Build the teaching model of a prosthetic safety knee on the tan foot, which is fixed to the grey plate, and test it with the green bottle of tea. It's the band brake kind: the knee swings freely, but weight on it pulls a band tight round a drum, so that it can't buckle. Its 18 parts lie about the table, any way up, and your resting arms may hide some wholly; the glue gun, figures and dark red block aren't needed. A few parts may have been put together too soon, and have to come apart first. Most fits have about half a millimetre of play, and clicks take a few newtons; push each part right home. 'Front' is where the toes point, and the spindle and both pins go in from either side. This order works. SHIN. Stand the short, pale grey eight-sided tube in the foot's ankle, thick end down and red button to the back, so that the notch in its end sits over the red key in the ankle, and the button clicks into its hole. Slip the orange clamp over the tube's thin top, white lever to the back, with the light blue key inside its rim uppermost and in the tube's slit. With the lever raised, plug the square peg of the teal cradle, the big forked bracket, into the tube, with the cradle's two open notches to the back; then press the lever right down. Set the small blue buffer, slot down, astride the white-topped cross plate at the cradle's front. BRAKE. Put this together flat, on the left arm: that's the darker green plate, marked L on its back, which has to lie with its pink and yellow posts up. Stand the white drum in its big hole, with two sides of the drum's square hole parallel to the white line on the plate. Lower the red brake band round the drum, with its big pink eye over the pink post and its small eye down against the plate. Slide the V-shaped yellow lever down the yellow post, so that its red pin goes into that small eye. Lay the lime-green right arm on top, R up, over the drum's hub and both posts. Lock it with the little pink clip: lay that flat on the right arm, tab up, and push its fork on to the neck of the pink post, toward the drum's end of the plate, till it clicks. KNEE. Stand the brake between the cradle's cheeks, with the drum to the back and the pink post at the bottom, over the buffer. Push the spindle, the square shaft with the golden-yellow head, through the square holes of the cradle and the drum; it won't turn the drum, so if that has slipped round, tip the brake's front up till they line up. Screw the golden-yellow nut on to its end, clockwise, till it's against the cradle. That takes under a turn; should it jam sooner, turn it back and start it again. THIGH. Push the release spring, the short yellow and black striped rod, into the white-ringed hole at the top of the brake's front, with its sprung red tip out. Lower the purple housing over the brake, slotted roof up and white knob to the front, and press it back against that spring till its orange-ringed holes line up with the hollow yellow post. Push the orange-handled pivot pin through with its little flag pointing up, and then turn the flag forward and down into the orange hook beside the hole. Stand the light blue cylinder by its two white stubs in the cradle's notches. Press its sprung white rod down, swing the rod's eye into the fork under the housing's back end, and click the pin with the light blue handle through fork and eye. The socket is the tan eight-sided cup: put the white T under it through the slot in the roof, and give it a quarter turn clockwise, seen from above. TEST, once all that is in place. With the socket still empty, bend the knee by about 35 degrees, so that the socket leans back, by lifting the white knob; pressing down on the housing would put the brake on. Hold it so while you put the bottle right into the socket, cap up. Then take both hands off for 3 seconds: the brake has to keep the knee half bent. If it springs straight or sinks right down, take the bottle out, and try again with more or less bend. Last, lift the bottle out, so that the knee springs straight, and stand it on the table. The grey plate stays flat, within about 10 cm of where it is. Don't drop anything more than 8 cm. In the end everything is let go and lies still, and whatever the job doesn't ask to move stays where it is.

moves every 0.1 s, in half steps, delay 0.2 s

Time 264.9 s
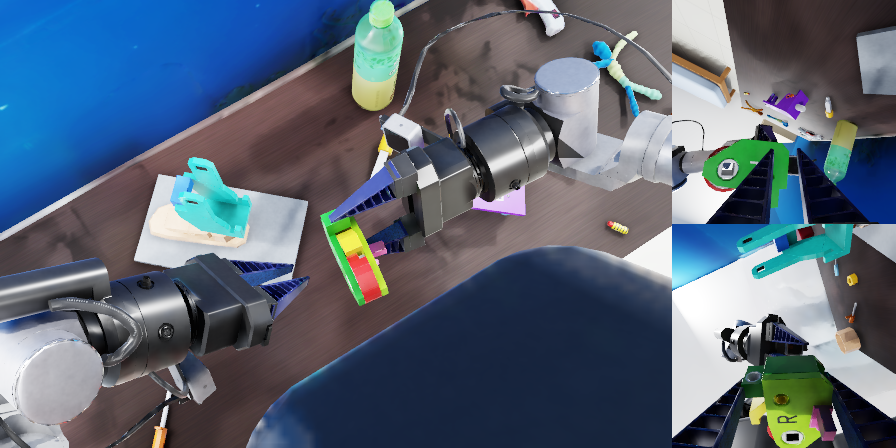C573 R501668298409504459517595472076e606632296 L493675291571563533434541563025e439652203

L492430527516528490500
L489428513516528490500
L498458508510518494500
L507486508504506497500
